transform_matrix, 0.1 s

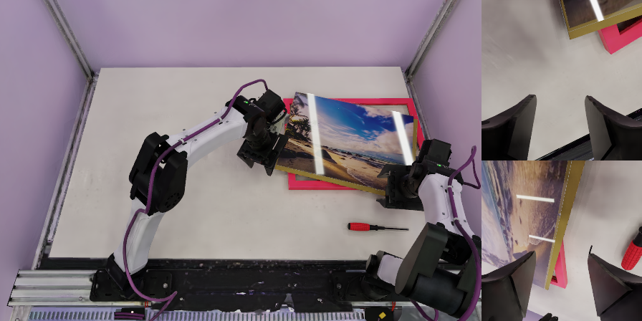R 244 -357 89, 35 -6 -94, -93 8 -35, 59. L 314 -30 91, 11 -27 -96, -51 -84 17, 57. Camera -178 16 968, 50 1 -86, 0 -100 -1
right matrix: -0.096 -0.932 0.349 0.244 -0.995 0.081 -0.057 -0.357 0.025 -0.353 -0.935 0.089; gripper: 0.059
left matrix: 0.851 -0.512 0.115 0.314 -0.470 -0.841 -0.267 -0.030 0.233 0.174 -0.957 0.091; gripper: 0.057

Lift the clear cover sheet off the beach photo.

right matrix: -0.115 -0.942 0.316 0.242 -0.993 0.109 -0.038 -0.352 0.001 -0.319 -0.948 0.069
left matrix: 0.992 -0.051 0.112 0.319 -0.014 -0.952 -0.305 -0.010 0.122 0.301 -0.946 0.087
